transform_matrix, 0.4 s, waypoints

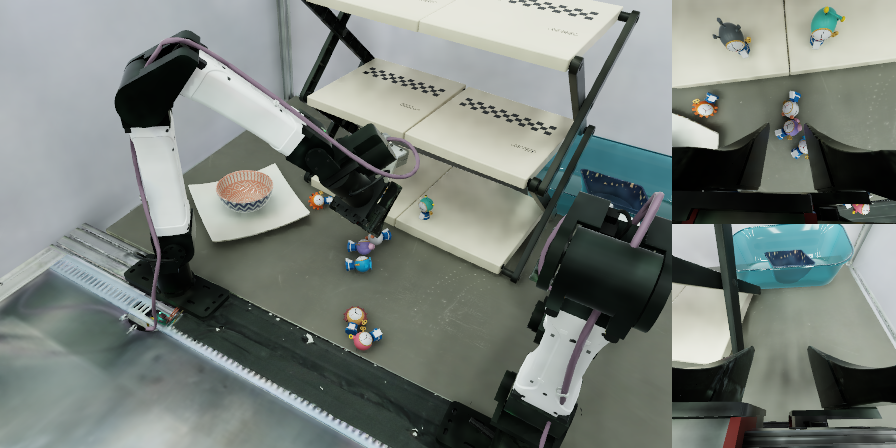R 333 -311 77, 97 1 -23, -1 -100 -9, 86. L 278 65 64, 64 -12 -76, -22 -98 -3, 53. Camera -395 -261 700, 65 38 -65, 51 -86 0
right matrix: 0.233 -0.012 0.972 0.333 -0.087 -0.996 0.009 -0.311 0.968 -0.087 -0.233 0.077; gripper: 0.086
left matrix: 0.738 -0.218 0.638 0.278 -0.183 -0.975 -0.122 0.065 0.649 -0.027 -0.760 0.064; gripper: 0.053

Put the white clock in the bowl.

right matrix: 0.233 -0.012 0.972 0.333 -0.087 -0.996 0.009 -0.311 0.969 -0.087 -0.233 0.077
left matrix: 0.734 -0.255 0.629 0.298 -0.205 -0.967 -0.153 0.052 0.647 -0.017 -0.762 0.022
